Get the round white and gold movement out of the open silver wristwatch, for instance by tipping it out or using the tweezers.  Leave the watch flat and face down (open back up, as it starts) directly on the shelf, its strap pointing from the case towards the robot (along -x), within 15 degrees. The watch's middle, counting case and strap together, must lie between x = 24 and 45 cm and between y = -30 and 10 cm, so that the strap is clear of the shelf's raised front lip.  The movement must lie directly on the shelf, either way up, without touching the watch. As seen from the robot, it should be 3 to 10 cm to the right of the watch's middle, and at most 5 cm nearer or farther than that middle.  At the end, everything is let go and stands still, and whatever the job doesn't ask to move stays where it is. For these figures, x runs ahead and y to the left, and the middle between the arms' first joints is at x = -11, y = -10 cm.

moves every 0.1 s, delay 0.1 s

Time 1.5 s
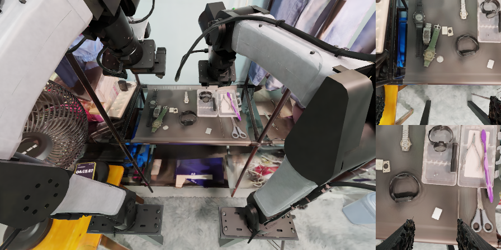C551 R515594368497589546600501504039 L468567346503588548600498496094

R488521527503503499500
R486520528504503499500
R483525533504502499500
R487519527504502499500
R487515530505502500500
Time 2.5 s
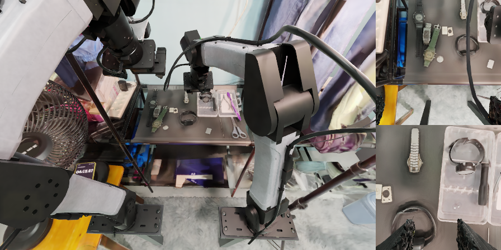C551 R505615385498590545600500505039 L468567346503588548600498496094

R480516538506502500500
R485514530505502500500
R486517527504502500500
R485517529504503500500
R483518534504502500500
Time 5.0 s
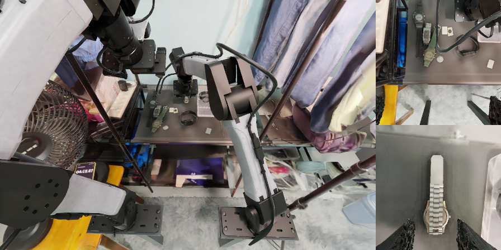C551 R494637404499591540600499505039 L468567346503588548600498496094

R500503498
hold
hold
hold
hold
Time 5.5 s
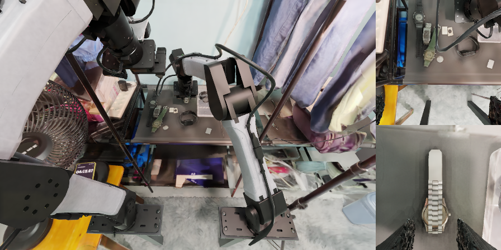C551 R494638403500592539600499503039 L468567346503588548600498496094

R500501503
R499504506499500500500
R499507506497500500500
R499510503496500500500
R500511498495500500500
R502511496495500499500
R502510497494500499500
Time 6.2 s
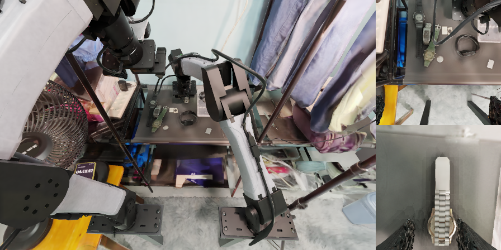C551 R492640405499593537600500504039 L468567346503588548600498496094

R503509498496500500500
R503509498497501500500
R504507496
R505506497
R505506497
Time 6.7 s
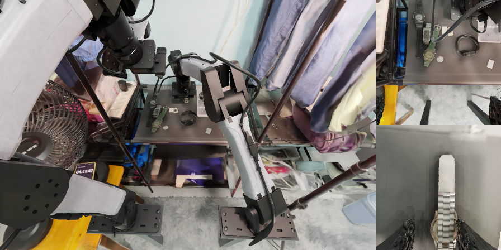C551 R492642405499594534600500504039 L468567346503588548600498496094

R505506497
R505507497
R505506497
R505506497
R504506497
R504506497
R504506497
R504506497
R504499497
R505493498
R506493498498501499507
R508493499499501499507
R506496499
R501499500
R496497501
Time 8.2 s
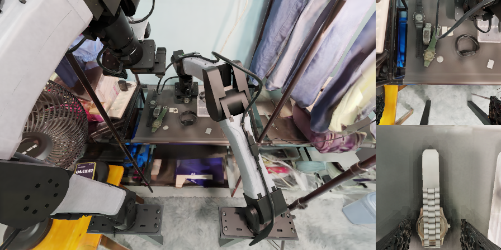C551 R495643404500595531600499501045 L468567346503588548600498496094

R494497502
R493498504503498501500
R493499504503498501500
R493500504503498501500
R494500503503498500500
R494500503
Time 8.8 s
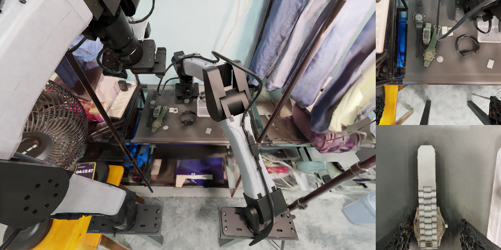C551 R496644404500595531600499501045 L468567346503588548600498496094

R494500503
R494500502
R494500502
R494500502
R493500502
R494500502
R494500502502498501494
R494499502502498501494
R494499502502498500488
R495499501502498500488
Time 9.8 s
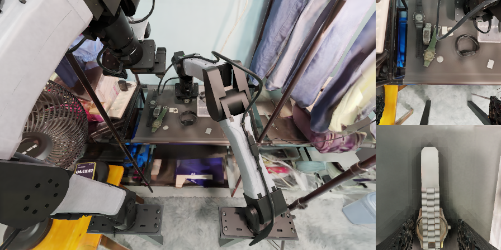C551 R495644404499595531600500502038 L468567346503588548600498496094

R495499501501499500488
R495499501501498499488
R496499500501498499488
R496499500501499499494
R496499500501499499494
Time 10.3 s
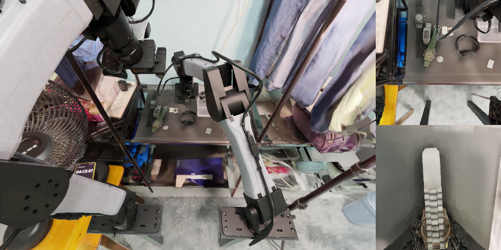C551 R495644405499595532600500502028 L468567346503588548600498496094

R496499500501498499494
R497499501501499499504
R499499501
R499499502
hold
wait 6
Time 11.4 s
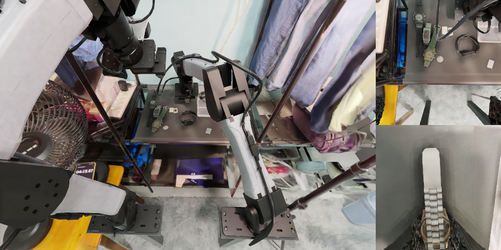C551 R495644405500595532600500502028 L468567346503588548600498496094

hold
hold
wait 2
R500490499500499501500 L498499496501500501500
R500481498500498501500 L496498492502500502500
R501471492500492501500 L491495483505500502500
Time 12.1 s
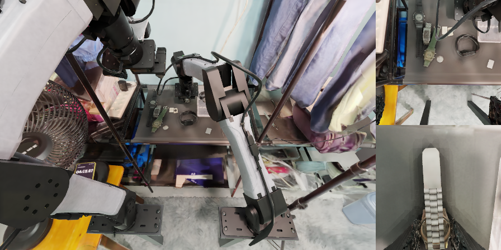C551 R495643405500595532600499502028 L468568346503588547600498496094

R502462487500486501500 L487491475508500502500
R504458480501480502500 L483485468512499501500
R504453474502475503500 L481482467514499501500
R502452473503473505500 L481484470513500502500
R500453480506472507500 L482487473511500502500
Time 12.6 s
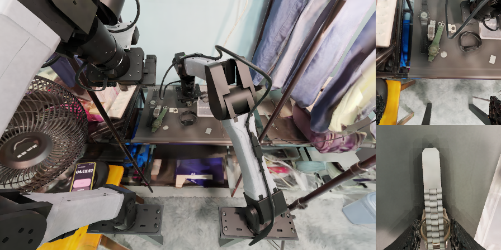C551 R497642396500597525598495521028 L463565335503584555600498497094

R500458484507472508500 L485491481509500503500
R501464484507471509500 L487494485507499503500
R501466484507471509500 L490497492504499503500
R499467483507471509500 L492498497502499503500
R498466483508471509500 L494499499502499503500
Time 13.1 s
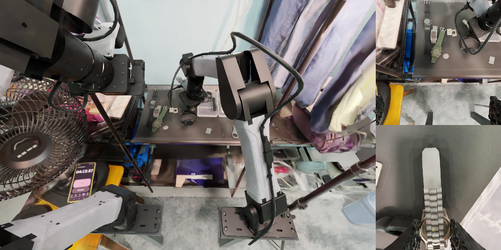C551 R500639386490597520586498552028 L461562328505578562600498495094

R498467480507470509500 L494499499501499502500
R499469478506470509500 L494499499501499502500
R500469478506470509500 L494499499
R500469478506470509500 L496499499
R499470476506470509500 L497499499
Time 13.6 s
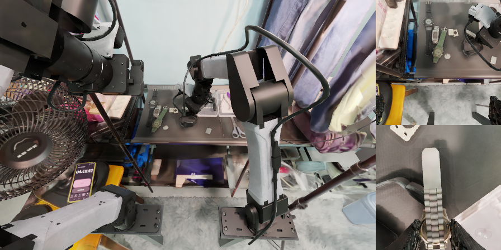C551 R502638377481597514563501578028 L460562328504578562600499496094

R499471474505470509500 L497500499
R500473472504471509500 L498500499
R500474471503471509500
R501477468502471509500
R502484466502471508500
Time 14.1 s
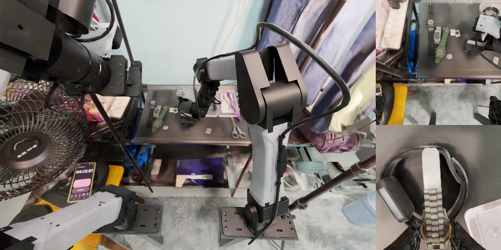C551 R504637369475596508533501594028 L459562327503578563600500496094

R502489466501472508500
R500488472501479508500
R499494475500483507500
R499500475498487507500
R498500477497490506500
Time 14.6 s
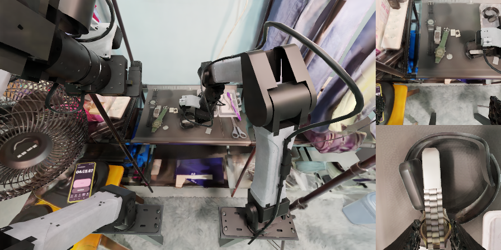C551 R506637363471596504506498600028 L459562327503578563600500496094

R498504478496493506500
R497506479496496506500
R496505485497497506500
R496504485497498506500
R495507485496499506500
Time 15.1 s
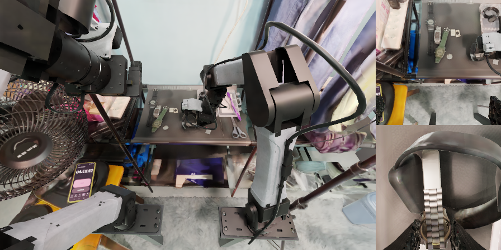C551 R507639361471596502500498600028 L459562327503578563600500496094

R496509484496499506500
R496512484495499505500
R495515484495499505500
R496514484495499504500
R496514484495499504500
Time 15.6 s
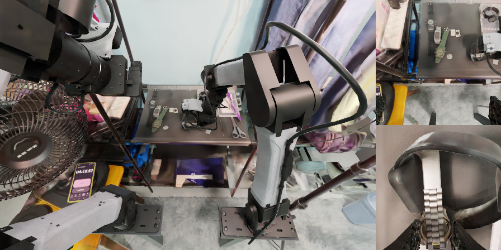C551 R507639361470595502500497600028 L459562327503578563600500496094

R495514484495499504500
R495514484495499504500
R496514484495499504500
R496514484495499504500
R495514484495499504500
R495514484495499504500
R498510491495499503500
R500506498495500502500
R500503499495500502500
R500500500496500503500
R499498499497500504500
R498496499498500505500
R497495499499500505500
